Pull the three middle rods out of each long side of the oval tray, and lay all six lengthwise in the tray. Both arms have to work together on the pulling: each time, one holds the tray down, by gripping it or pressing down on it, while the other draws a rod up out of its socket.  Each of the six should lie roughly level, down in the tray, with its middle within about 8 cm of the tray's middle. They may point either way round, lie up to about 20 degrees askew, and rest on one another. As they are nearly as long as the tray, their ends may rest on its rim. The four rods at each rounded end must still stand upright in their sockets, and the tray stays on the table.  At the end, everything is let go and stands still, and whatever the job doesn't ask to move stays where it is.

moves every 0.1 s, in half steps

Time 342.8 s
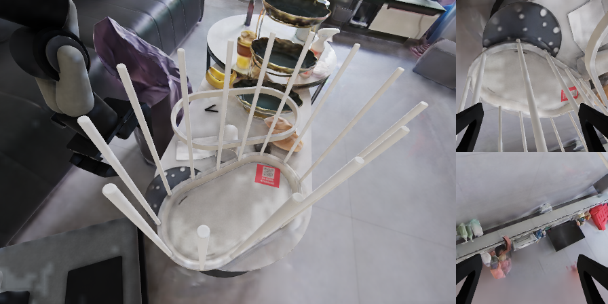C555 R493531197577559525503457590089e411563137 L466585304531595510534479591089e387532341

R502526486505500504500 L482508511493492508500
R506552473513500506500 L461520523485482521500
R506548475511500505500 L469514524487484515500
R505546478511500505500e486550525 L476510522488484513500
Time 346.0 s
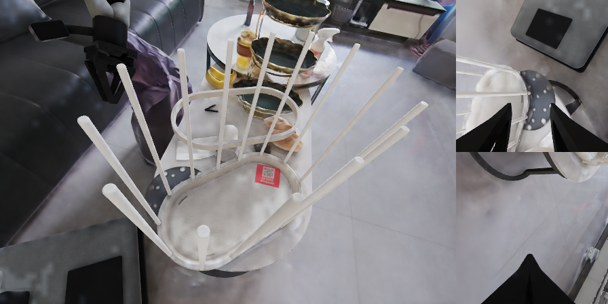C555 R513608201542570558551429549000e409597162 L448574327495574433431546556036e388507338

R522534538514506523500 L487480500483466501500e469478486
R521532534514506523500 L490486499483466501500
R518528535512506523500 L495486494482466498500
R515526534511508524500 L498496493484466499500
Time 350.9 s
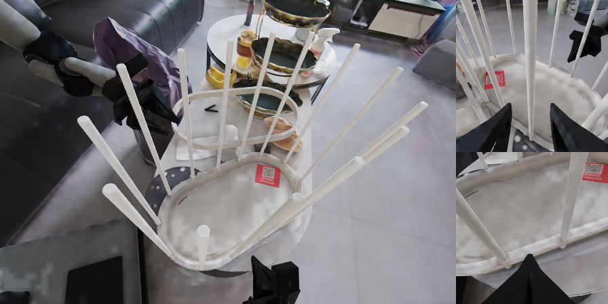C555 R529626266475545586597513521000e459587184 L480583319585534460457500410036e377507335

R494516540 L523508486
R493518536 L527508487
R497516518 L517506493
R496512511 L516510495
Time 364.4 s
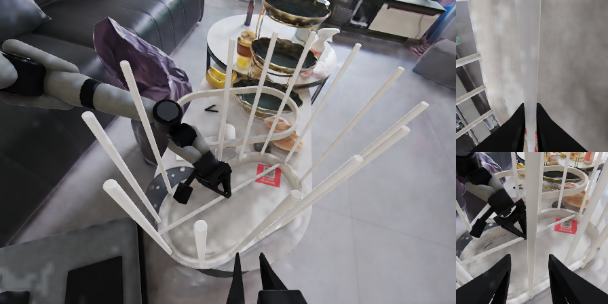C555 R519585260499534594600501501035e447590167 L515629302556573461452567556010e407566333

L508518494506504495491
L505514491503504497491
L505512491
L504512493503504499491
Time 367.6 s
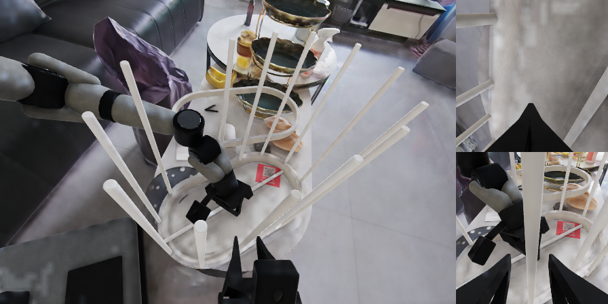C555 R519588267498534594600502501035e450588168 L522629290538586465439552560000e419568327

R503502505 L501546503
L499538496
R501500503 L495532494
L497526497
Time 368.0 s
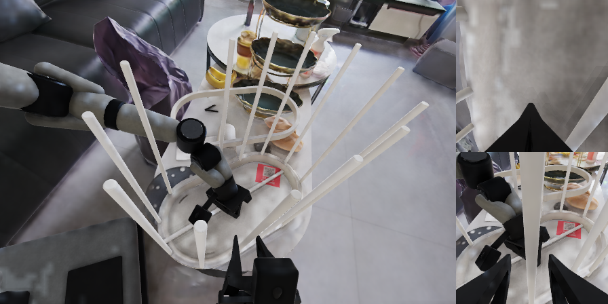C555 R519588267498534594600502501035e450588168 L522636290538586466439551560000e420570324

L498520499
L496516501
Re506492495 L494514500
Re506492494 L491514501
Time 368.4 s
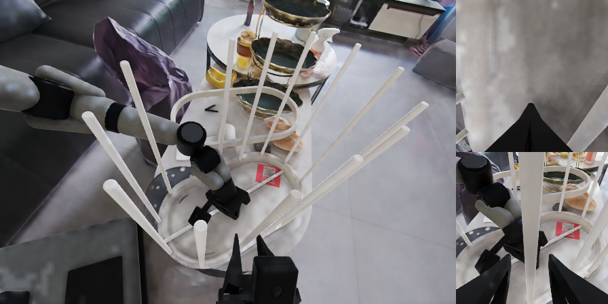C555 R519588268499534594600501501035e450588168 L522638290538586466439551560000e421571324

L489516503
L489516503
L491514503e495512496
L495510503e495512494
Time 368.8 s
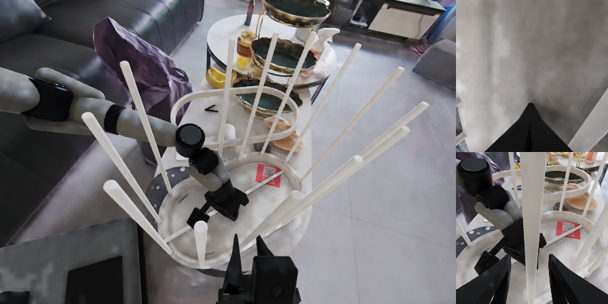C555 R519588268499534594600501501035e450587167 L521639289539586466439552560000e420572323

L489514501
L492512504
L492510504
L492510504
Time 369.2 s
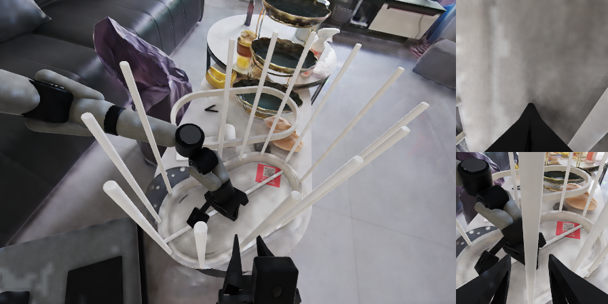C555 R519588268499534594600501501035e450587167 L521640289539585465440552560000e420573323

L494508506
L494508505
L495508503
L495506503
L496506501
L496506501
L496506501
L496506501
L496506501
L496506501
L496506501
L496506501
L496506501
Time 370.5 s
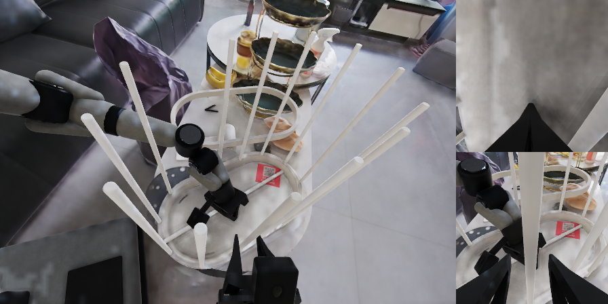C555 R519588268499534594600501501035e450587167 L521640289539585465439552560000e420573323

R500500500498500499473 L496506501
R501500498499500497473 L496506501
R501498498499500497486 L496506501
L496506501
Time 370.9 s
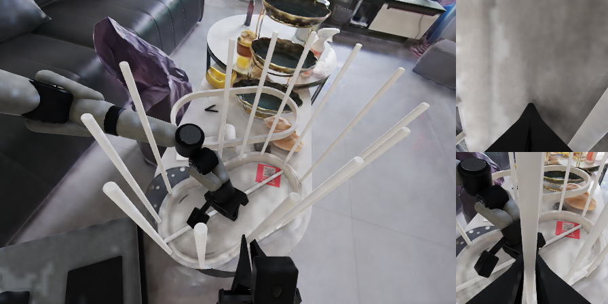C555 R519588268499534594600501501010e451587167 L521640289539585465439552560000e420573323

R500498500 L496506501
R497498503 L496506501
R501492509496500499500 L496506501
R507488513495500503500 L496506501
R498486506499500497500 L496506501
R488482498503498490500 L496506501
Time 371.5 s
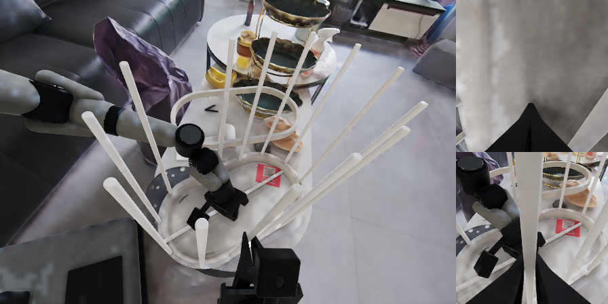C555 R519588268499537593600501501010e453585167 L521639289539585465439552560000e420573323

R495482503501498496500e505490491 L496506501
R507482511497498503500 L496506501
R502476507501498498500 L496506501
R490474499505500491500 L496506501
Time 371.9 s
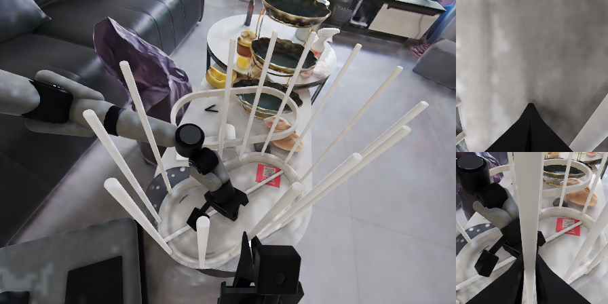C555 R519587269499538593600501501010e454584166 L521639289539585465439552560000e420573323

R494476505504500495500 L496506501
R507482511499498504500 L497506501
R504478508500498500500 L497506501
R489474501502498492500 L496506501
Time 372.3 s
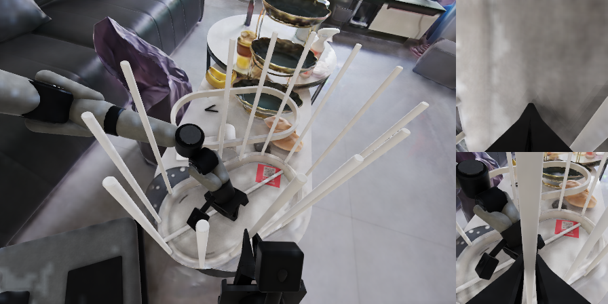C555 R520585269499539592600501500010e455583166 L521639289539585465439552560000e419573323

R492472504502498494500 L497506503
R503466511498498499500 L496506501
R502458513501498498500e525476500 L496506501
R495448511504498493500e516478495 L496506501
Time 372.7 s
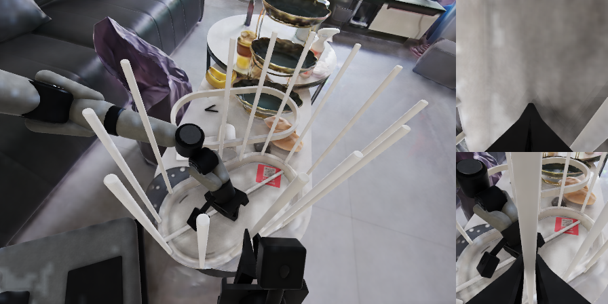C555 R520584269500541591600502499010e456581166 L521639289539585465439552560000e419573323

R491442508506496494500 L495508503
R493440508506496494500 L497506501
R502474501 L497506501
R497492501 L497506501
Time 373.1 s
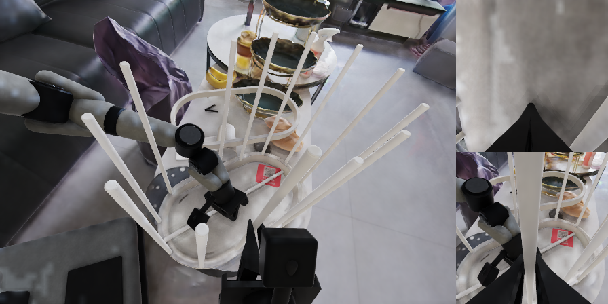C555 R520575270500539592600498501010e458579166 L521640289539585465439552560000e419573323

R495496503 L497506501
R495496503 L497506501
R495496503 L497506501
R495496503 L497506501
R497498501 L497504501
L497506501
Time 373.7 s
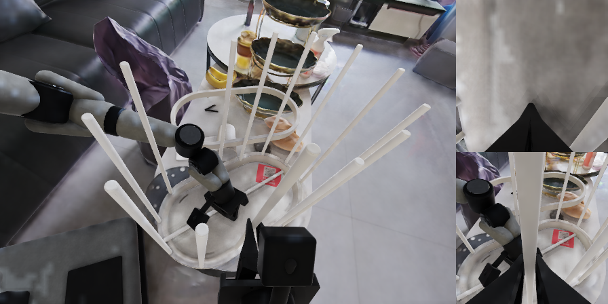C555 R519574270500538592600498501010e458579166 L521640289539585465439552560000e419573323

L497506501
L497506501
L497506501
L497504501
L497506501
L504476501
L509446499
L506422508
L509402518500498492500
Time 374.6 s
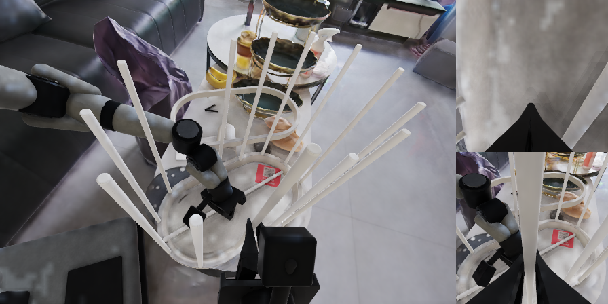C555 R519574270500538592600498501010e458579166 L518637289534588466437548560000e418572325

L507398525503498490500
Re504488493 L507432519502500492500
Re505486491 L498448533500498492500e477484520
R503504499 L486446544501498490500e462480528
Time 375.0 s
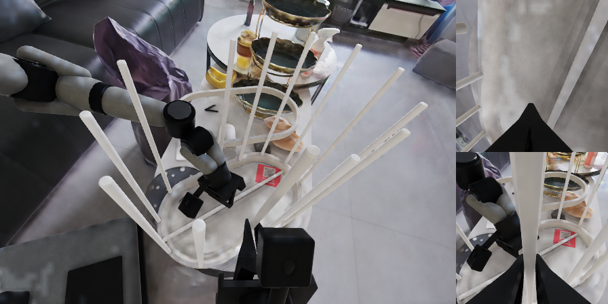C555 R519575270499538592600499501010e458578165 L515625295537587468437549560000e413566331

L476450551501498490500
L476448522485494500500
L482438498469488505500
L490430493467484504500
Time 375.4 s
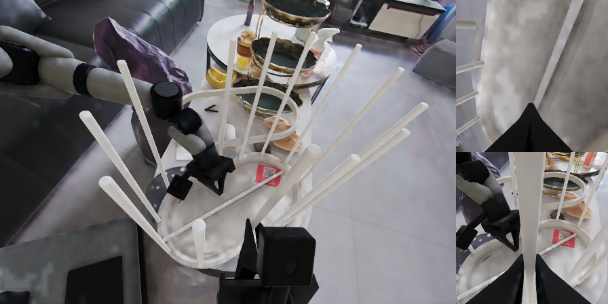C555 R519575270500538592600499501010e459578165 L509619299536585462432552552000e406562335

L491432495469482505500
R505492518500492494490e518482503 L494440492468480507514
R507484538502486486490e529476515 L499440491468478507507
R507476550503482478490 L503440490471478506513
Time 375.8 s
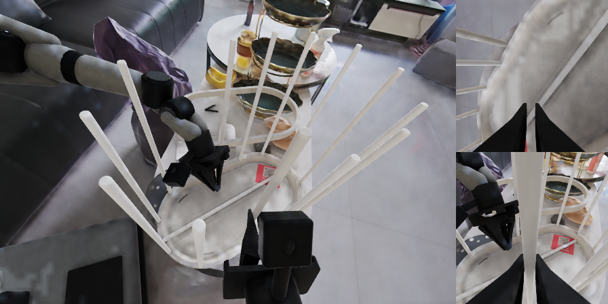C555 R520573275497538593599492507010e462575166 L506610298536577448420554525008e401557338

R501476557502480473491 L506442487473476506508e481490509
R485486560503478471491 L508444488474474504517e481492507
R478492556501478471491 L507450485473474506512
R471506547501476471491 L505456497474472504516
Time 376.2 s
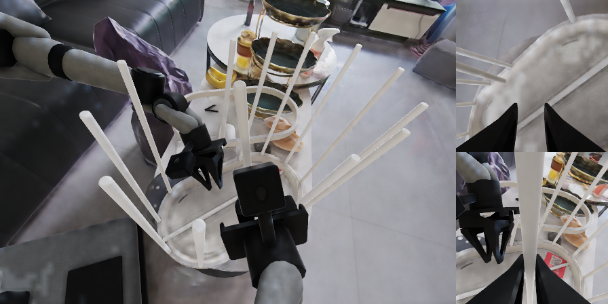C555 R518571286491537592595475519010e466573172 L505605296539571442413550503025e397556339

R468514542501476469491 L505454504474472502511
R472524535499478468491 L502456520476470503506
R473528531499478470491 L500458527476470503500
R484530524501478471491 L494462538476470503500
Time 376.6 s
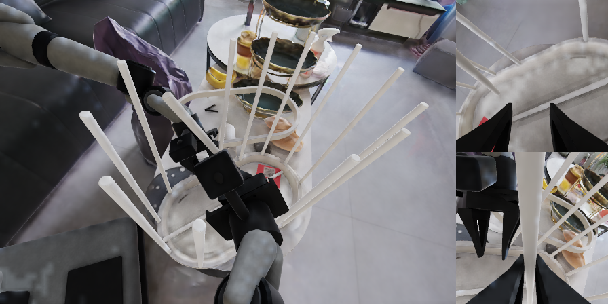C555 R512576294485539591581452534010e467573176 L503599300549561438413541472035e391549342

R492534520501476471491 L490464545476470503500
R500540515499476470491 L490466553478470504500
R503540511497478470491 L489464555478470504500
R508542507498478468491 L489460555477470501500
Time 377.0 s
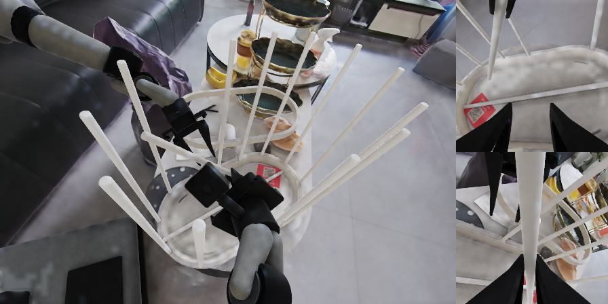C555 R512583296480543588565438544010e468574180 L499597309557555438418529451035e387540343

R510544503499478468491 L491460556477470499500
R509550497497480470491e502510532 L497460556477470499500
R510550495498480468491 L498464552475468499500
R508550494499482468491 L514460548476468497500
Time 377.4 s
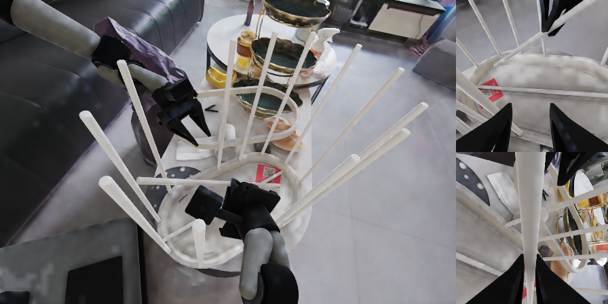C555 R514594296477549584538425555010e470575186 L496592321569544443432514428035e385528343

R504554495498484468491 L525456548476470497500
R503550497498486466491 L541450544475470494500
R500552500498486466491 L549446543476470495500
R498558506498486466491 L537456522485480493500
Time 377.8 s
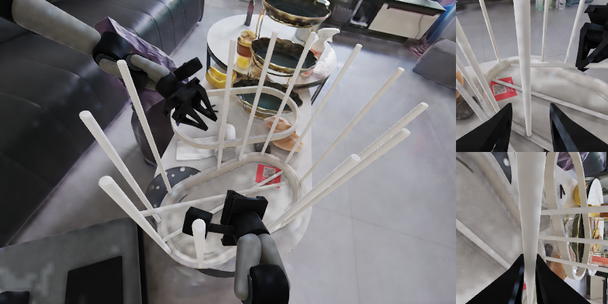C555 R514605295480557580511420559010e470576190 L501588330579536450447500415035e385528343

R497562510498486466491 L522466503496492492500
R498568512495488469491 L515472498500498494500
R500568513494490471491e483528541 L515474498500498494500
R503540511497494482491e487522529 L516472497500498494500
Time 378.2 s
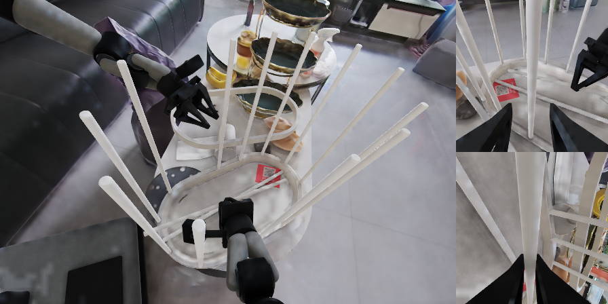C555 R514618296487563576490423562010e468579196 L501587330580536451448499414035e385528343

R500536513500494487491 L516472497500498494500
R505540510497492484491 L511478499
R508538509497494484491 L505488497
R508524509498496487491 L504494499
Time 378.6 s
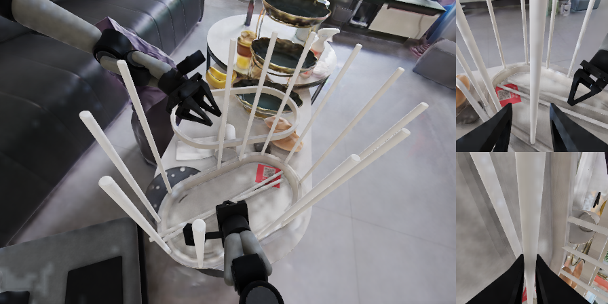C555 R514627297490566574479425563010e467580201 L503585330581534452449500414035e385528343

R508518509499498489491 L502496501
R506518506499498491491
R505518504498498493491
R506512506498498493491
